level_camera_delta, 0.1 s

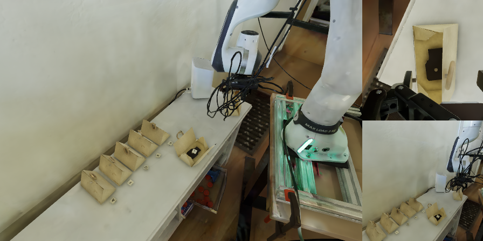R 267 699 775, 1 100 2, -99 1 17, 88. Camera 764, 0 75 66, 100 0 0

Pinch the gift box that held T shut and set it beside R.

R493497498498500501501
